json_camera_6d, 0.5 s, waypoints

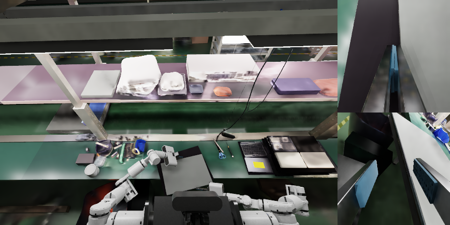R 214 585 1093, -87 10 48, -7 -99 8, 46. L 108 383 1272, 75 28 60, 22 76 -62, 0. Camera 1251, -3 -64 -77
{"right": {"position": [0.214, 0.585, 1.093], "rotation": [-0.491, -0.039, -0.871, -0.070, -0.994, 0.084], "gripper": 0.046}, "left": {"position": [0.108, 0.383, 1.272], "rotation": [0.626, -0.593, -0.506, 0.216, 0.755, -0.619], "gripper": 0.000}}

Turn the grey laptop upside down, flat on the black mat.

{"right": {"position": [0.187, 0.588, 1.090], "rotation": [-0.458, 0.082, -0.885, -0.151, -0.988, -0.014], "gripper": 0.045}, "left": {"position": [0.108, 0.383, 1.272], "rotation": [0.626, -0.594, -0.506, 0.217, 0.755, -0.618], "gripper": 0.000}}
